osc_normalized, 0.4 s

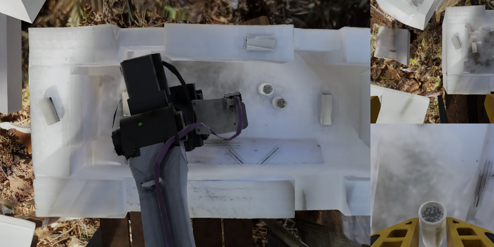R 383 -110 67, 7 -34 -94, -98 -17 -2, 20. L 275 200 389, 48 2 -88, 1 -100 -1, 93. Camera 442 -113 869, -10 3 -99, 0 -100 -3

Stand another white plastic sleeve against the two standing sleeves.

[-0.022, -0.163, 0.012, -0.423, -0.082, -0.009, 0.83, 0.000, 0.000, 0.000, 0.000, 0.000, 0.000, -1.00]
